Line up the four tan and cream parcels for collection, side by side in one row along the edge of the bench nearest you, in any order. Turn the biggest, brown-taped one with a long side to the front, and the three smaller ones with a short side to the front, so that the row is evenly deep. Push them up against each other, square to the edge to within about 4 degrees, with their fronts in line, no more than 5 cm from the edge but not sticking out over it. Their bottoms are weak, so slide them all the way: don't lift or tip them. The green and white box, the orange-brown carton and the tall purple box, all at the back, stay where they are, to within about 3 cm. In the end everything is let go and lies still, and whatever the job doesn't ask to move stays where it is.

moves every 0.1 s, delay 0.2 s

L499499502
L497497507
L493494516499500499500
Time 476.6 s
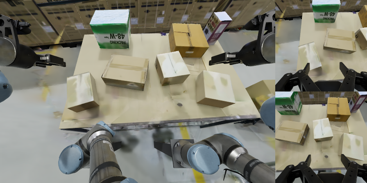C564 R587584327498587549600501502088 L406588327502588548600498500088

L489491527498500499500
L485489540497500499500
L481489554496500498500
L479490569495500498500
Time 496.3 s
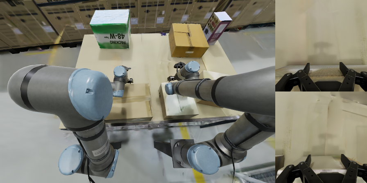C564 R581693372499596529600500505088 L470697368499596529600499505088

R500455503 L500457503
R500473501 L500475501
R500486500 L500488501
R500492500 L500494500
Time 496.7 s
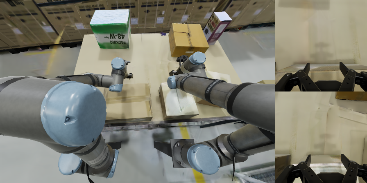C564 R581678374499596529600499505088 L470683370499596529600499505088

R500496500 L500497500
R500497501
hold
hold
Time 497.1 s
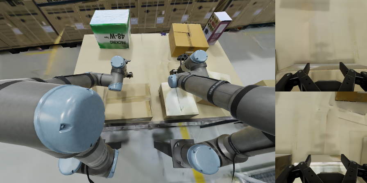C564 R581675374499596529600499505088 L470680370499596529600499505088

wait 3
L491501508
L465503527499500501500
L426504553
L377507576498500501500
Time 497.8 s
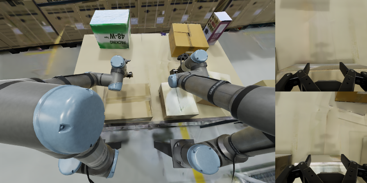C564 R581675374499596529600500505088 L469680371499596529600499505088

L390506566
L352508572
L386506551
L348508553
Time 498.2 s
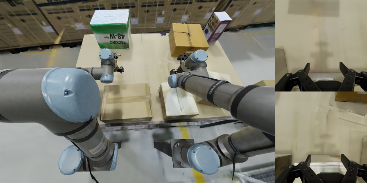C564 R581675374499596529600500505088 L447681386498596528600500505088

L382506537
L347508534
L382507523
L358508517
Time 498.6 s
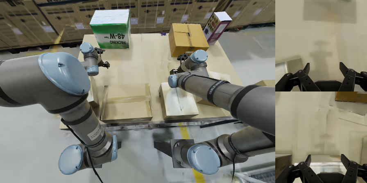C564 R581675374499596529600500505088 L415683399498596528600500505088

L393506510
L385507504501500500500
L402506500
L428505499
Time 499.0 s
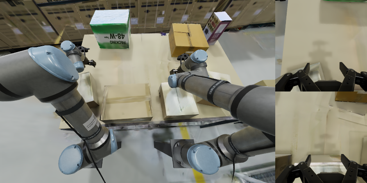C564 R581675374499596529600500505088 L384684404498596528600500505088

L453504498
L475503499
L488502499
L495501499
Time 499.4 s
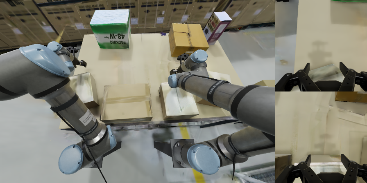C564 R581675374499596529600500505088 L366685404498596529600500505088

L498501499
hold
hold
hold
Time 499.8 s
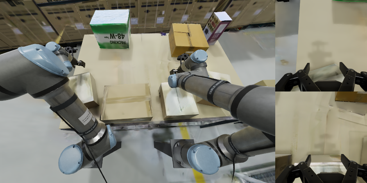C564 R581675374499596529600500505088 L363685404498596529600500505088

hold
R504500504
R516500516
R535500533
R559501553
R587503568499500500500
R615506577
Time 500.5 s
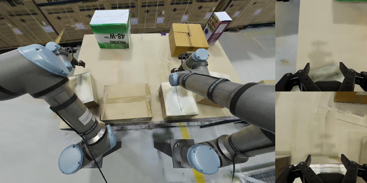C564 R583675376499596529600499505088 L363685404498596529600500505088

R598506561
R617510559
R634513553
R610512540
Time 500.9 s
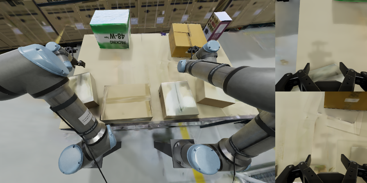C564 R607676394499596529600500505088 L363685404498596529600500505088

R626515534
R633517525
R606514517
R609515511
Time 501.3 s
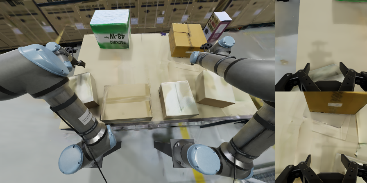C564 R632678404499596528600500505088 L363685404498596529600500505088

R599515505501500501500
R582513502
R558510500
R536507499
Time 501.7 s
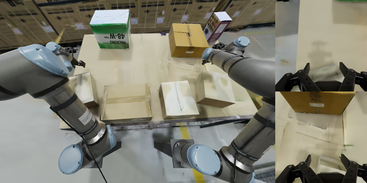C564 R659681409499596528600500505088 L363685404498596529600500505088

R519505499
R509503499
R503502500
hold
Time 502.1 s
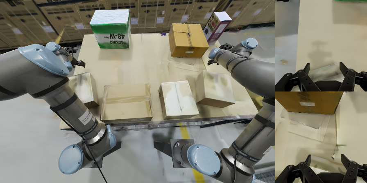C564 R674683409498596529600500505088 L363685404498596529600500505088

R497500500
R496500500
R497500500
R497500500
R498499501
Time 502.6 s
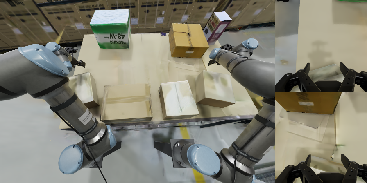C564 R675684408498596529600500505088 L363685404498596529600500505088

R499498501
R500497501
R501498500
hold
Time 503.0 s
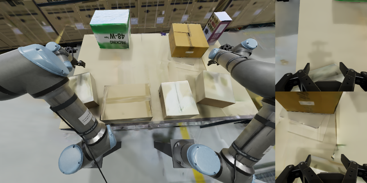C564 R674684409498596529600501505088 L363685404498596529600500505088

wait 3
R500506499 L500506500
R500512499 L500512500
R499518499 L500518500
R498524499 L500524498
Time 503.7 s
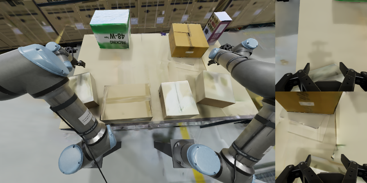C564 R674684409498596529600500505088 L363685404498596529600500505088

R498527498 L500526498
R498528498 L500527498
R498528498 L500527498
R498527498 L500526498
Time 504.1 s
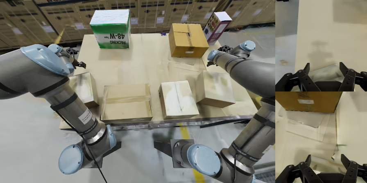C564 R674688408498596530600500505088 L363690404498596529600501505088

R498526495 L500525494
R498525492 L501524491
R499522491 L501521490
R497517487 L504516486
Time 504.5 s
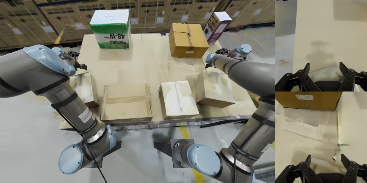C564 R674693408498596530600500505088 L363695403498596529600501505088

R495512485 L507512484
R492508483 L509508481
R491504482 L511505480
R491501484 L510502482
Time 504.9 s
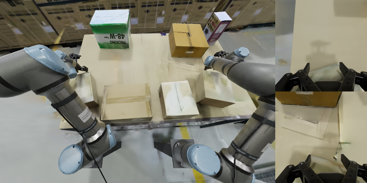C564 R673698405498596529600500505088 L363700400498596529600501505088

R491502483 L511503480
R490503482 L511503480
R490503481 L512502479
R489503480 L512502478
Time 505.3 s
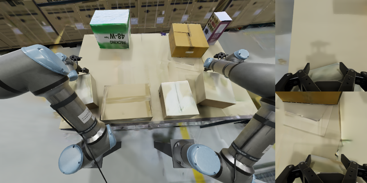C564 R672698402498596530600500505088 L366700397498596529600501505087

R490503483 L511502480
R491502482 L511502480
R491502482 L511502479
R491502481 L511502478
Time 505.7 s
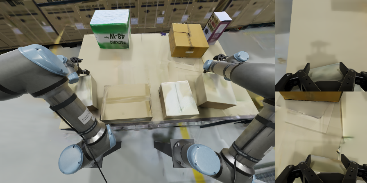C564 R669698397498596530600500505088 L369700391498596529600501505087

R491502480 L511502477
R491502480 L511502476
R491502480 L511502476
R491502480 L511502476
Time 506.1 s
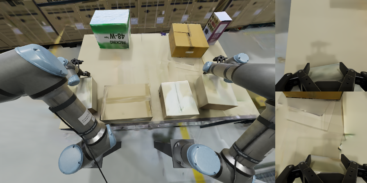C564 R667698393498596530600500505088 L371700387498596529600501505087

R491502480 L511502476
R493502484 L508502481
R494502484 L507502481
R495502483 L506502480
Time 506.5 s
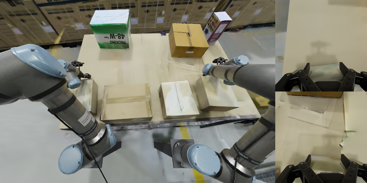C564 R665698388498596530600500505088 L374700381498596529600501505087

R496502481 L506502478
R496502480 L506502476
R497502479 L506502475
R497502478 L507502475
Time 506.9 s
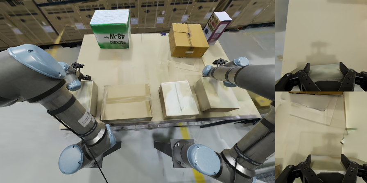C564 R664699384498595530600500505088 L375701377498596529600501505087

R496502478 L507502475
R496502478 L507502475
R497502483 L505502480
R498502484 L504502481
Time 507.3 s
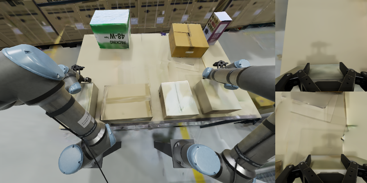C564 R663699380498596530600500505088 L377701371498596529600501505088

R499502484 L503502481
R499502486 L502502484
R500502488 L502502486
R500500495 L501499494
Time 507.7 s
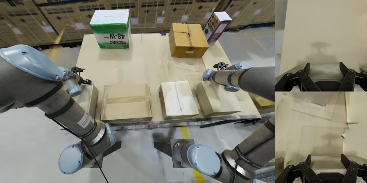C564 R663699376498595530600500505088 L378701367498596529600501505088

R500497502 L501497501
R499477507 L500477506
R499458510 L500457509
R499438510 L500438510
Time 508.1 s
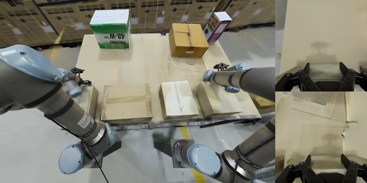C564 R663699374498596529600500505088 L378700365498596529600500505088

R499425509 L500425509
R499439506 L500439506
R499457504 L501457503
R499475502 L501475502
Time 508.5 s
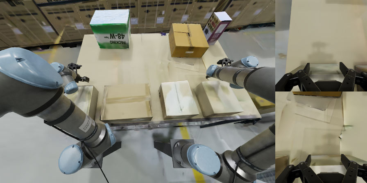C564 R663686376498596529600500505088 L377688367498596529600500505088

R499488501 L501488501
R499495501 L501494501
L500497501
R499504500 L500499500
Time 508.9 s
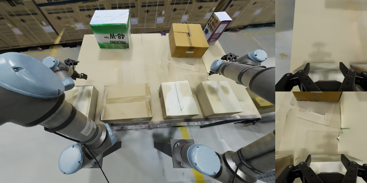C564 R663677377498596529600500505088 L378680367498596529600500505088

R500505500
R500505500
R500505499
R500505499
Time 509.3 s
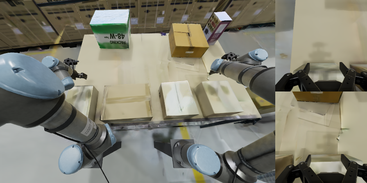C564 R662676377498596529600500505088 L378679368498596529600500505088

R500503499
hold
hold
hold
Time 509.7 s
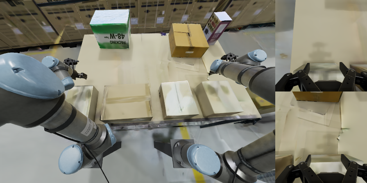C564 R662677377498596529600500505088 L378679368498596529600500505088

hold
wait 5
L498500499500502500500
L495501497499504500500
L492502494498507501500
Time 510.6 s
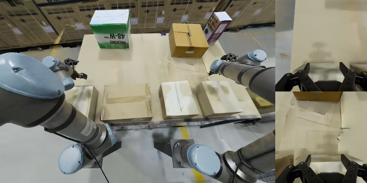C564 R662678377498596529600501505088 L378679367498596529600500505088

L488503491497510501500
L484504488496513502500
L481505485496516502500
L478506482495519503500
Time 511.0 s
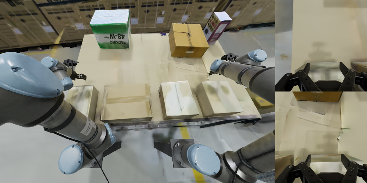C564 R662677377498596529600500505088 L376680366499596528600501501088

L475506480495521502500
L473507477494524502500
L472507474494526502500
L471507472494528501500
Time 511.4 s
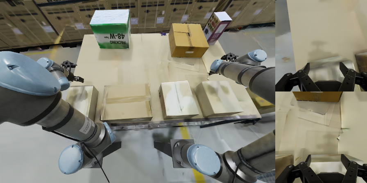C564 R662677377498596529600500505088 L371682362501597523599503485088

L471507470495529501500
L470507468495531500500
L470506466495532499500
L471506464496533498500
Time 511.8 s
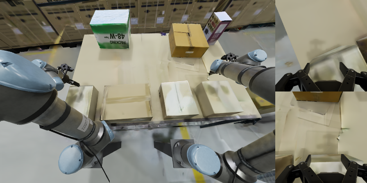C564 R663677377498596529600500505088 L364684355505598518593502463088

L471505463497533497500
L472505462498533497500
L474504462499534496500
L475503462499534495500
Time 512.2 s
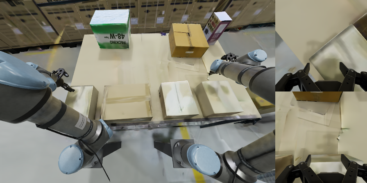C564 R663677377498596529600500505088 L357685346510599512579499439088

L477503462500533495500
L479502463501532494500
L480501463502531494500
L482501465503530494500
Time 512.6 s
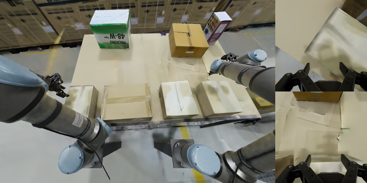C564 R663677377498596529600500505088 L352686338516598508562496422088

L484500466504529494500
L485499468504527494500
L487499471504525494500
L489499473504522494500
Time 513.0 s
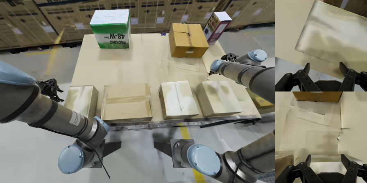C564 R663677377498596529600500505088 L347687329523597504539495408088

L490499476504520494500
L491498479504517495500
L493498483504515496500
L494498486503512497500
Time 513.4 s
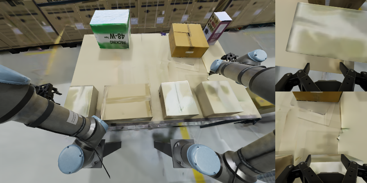C564 R662677377498596529600500505088 L345687322528596502520497402088

L496499490503508498500
L497499494502505499500
L498499497501503499500
hold
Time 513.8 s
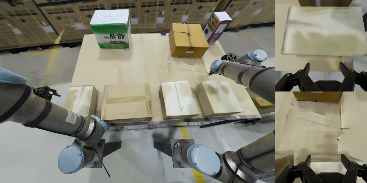C564 R662677377498596529600500505088 L343686317532595502507499400088

hold
hold
hold
hold
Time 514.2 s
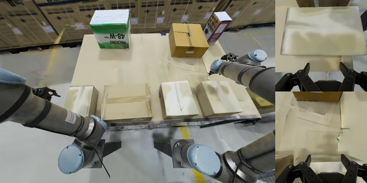C564 R662677377498596529600500505088 L343686317533594502505500400088

R501501500500499499500
R503501499499497499500
R506502497499495499500
R510502496498492498500
R515503494497489498500
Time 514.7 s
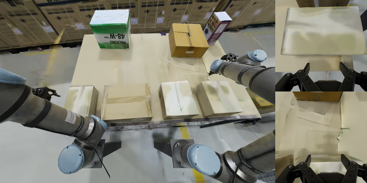C564 R663677377498596529600500505088 L343686317533594502505500400088

R519504492497485498500
R523505490496482497500
R527505487495479497500
R530506485495476497500
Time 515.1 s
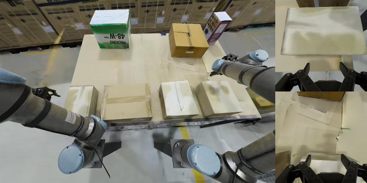C564 R666679375497596526599499515088 L343686317533594502505500400088

R533506482495474498500
R535506480495471498500
R536506477495469499500
R538506475495468500500
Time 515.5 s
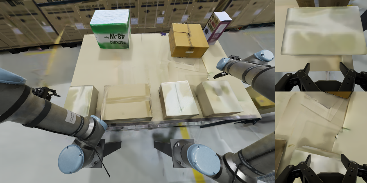C564 R673680372495598522594497533088 L343686317533594502505500400088

R539506473495466501500
R539506471496465501500
R539506469497465502500
R539505468498464503500
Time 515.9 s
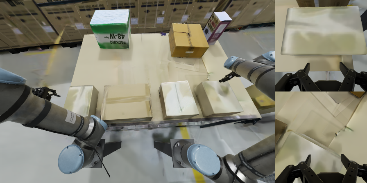C564 R682682366491598515582499557088 L343686317533594502505500400088

R538504467498464504500
R537504466499464505500
R535503465500465505500
R533502465501466506500
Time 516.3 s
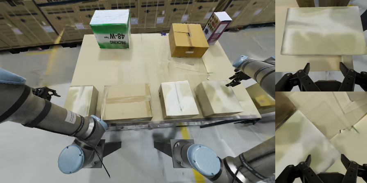C564 R691683358485598509561502579088 L343686317533594502505500400088

R532502465502468506500
R530501465502469507500
R527500467503471507500
R525500468503473507500
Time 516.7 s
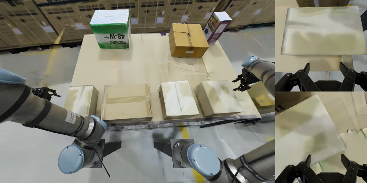C564 R699684350478598504536504593088 L343686317533594502505500400088

R522499471504475507500
R520499473504478506500
R517499476504481505500
R514499480503484505500
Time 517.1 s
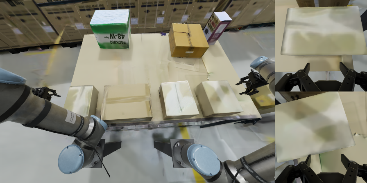C564 R705684342472596500513504599088 L343686317533594502505500400088

R511499484503487504500
R508499489502491503500
R505499493502494502500
R503499496501497501500
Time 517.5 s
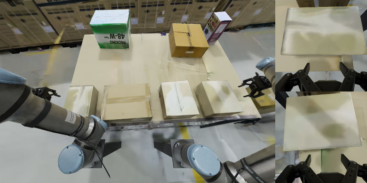C564 R709684336468595498499501600088 L343686317533594502505500400088

R502499499
hold
hold
hold
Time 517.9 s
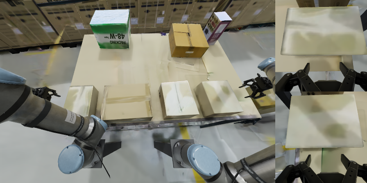C564 R709684335467594498495500600088 L343686317533594502505500400088

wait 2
R500506500 L500506500
R499512499 L501512500
R499518499 L501518500
R499522499 L502522500
